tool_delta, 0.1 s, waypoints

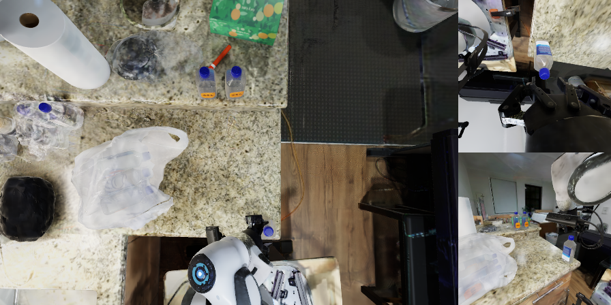R 125 886 -143, 50 86 7, -15 1 99, 60. Camera 1091, 2 99 11, 100 -2 0

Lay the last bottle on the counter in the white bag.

R503500512500500501499
